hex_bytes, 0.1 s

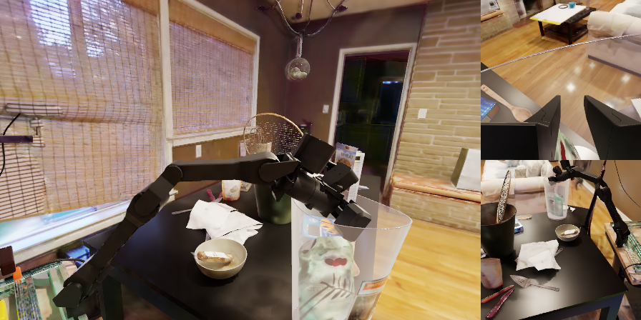R 269 233 480, 88 46 14, 12 8 -99, 22. Camera 516, 1 23 97, 100 -3 0

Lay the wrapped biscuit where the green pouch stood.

80F8007FA7F7811800BEA
